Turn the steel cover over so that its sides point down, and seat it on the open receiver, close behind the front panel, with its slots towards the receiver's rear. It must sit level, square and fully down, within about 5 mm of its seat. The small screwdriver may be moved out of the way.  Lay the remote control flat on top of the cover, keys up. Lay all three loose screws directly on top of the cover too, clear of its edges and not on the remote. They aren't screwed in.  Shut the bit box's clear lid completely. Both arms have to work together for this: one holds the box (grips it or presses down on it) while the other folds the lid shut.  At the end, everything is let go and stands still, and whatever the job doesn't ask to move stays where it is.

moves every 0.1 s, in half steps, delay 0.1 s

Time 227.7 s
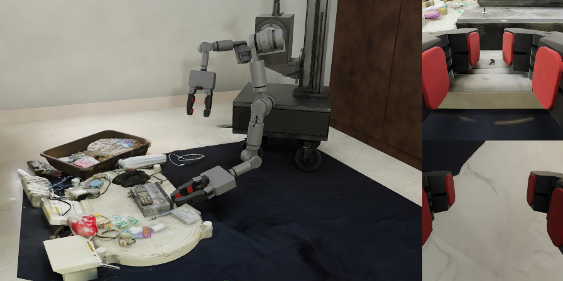C520 R476697924487595473409499541106e551594983 L457733686413525458458505591040e557637743 E500548

L501496502
L500502500
L500504500
L500504500
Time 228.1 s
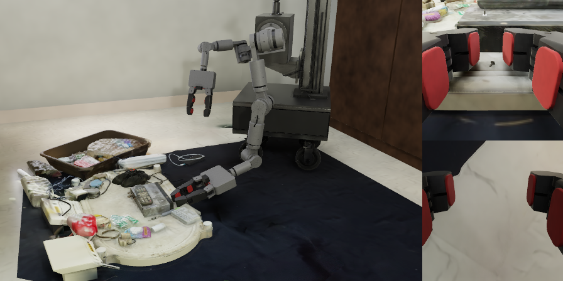C520 R477697924487595473409499541106e551594983 L457733687413525458458505591041e557637744 E500548

L500504500
L500504500
L500504500
L500504500
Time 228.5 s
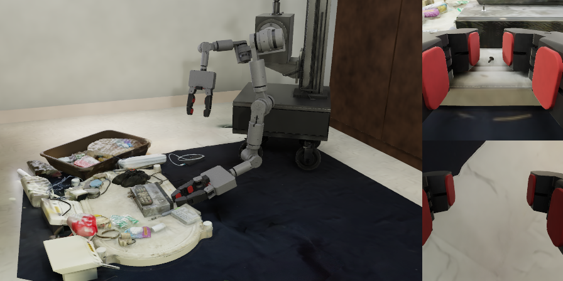C520 R477697924487595473409499541106e551594983 L457734687413525458458505591041e557637744 E500548

L498506501
L500504500
hold
hold
